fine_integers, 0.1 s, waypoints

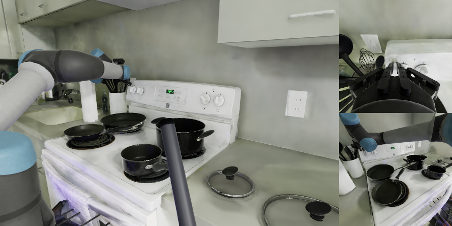R 810 579 250, 78 0 -62, 1 -100 0, 11. Camera -76 -496 378, 75 61 -24, 63 -78 0
80983,57903,24976,28280,140,13654,1065

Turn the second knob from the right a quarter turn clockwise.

79366,57999,26352,28303,-39,13785,4824
